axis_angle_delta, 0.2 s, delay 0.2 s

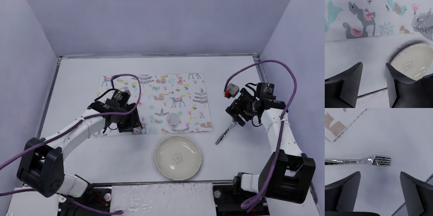R 311 -335 125, 54 25 -80, 71 -65 28, 66. L 260 106 98, 34 -34 -88, 8 -92 39, 42. Camera -164 11 949, 52 -2 -85, -3 -100 1

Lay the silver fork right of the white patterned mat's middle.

right position: -0.6 1.0 -0.7; rotation: 0.04 0.29 0.96 12.5; gripper: 6.5
left position: -5.4 -3.4 1.2; rotation: -0.82 0.55 -0.19 11.8; gripper: 4.2
